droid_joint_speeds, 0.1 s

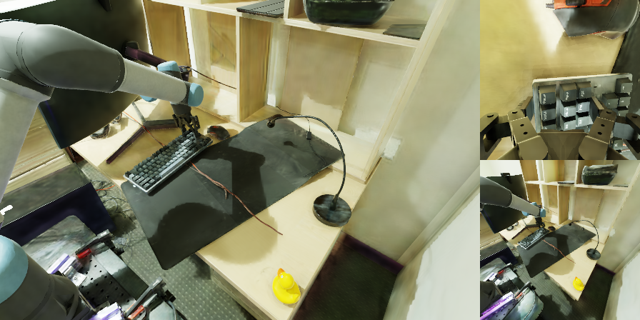R joints -167 -42 75 -120 -103 13, 697 241 40, 0 -23 -97, 0 -97 23, 65. Camera 106 -467 668, 61 45 -65, 60 -80 0

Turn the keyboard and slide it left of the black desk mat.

[0.00, 0.02, 0.02, -0.04, 0.00, 0.00, 0.70]
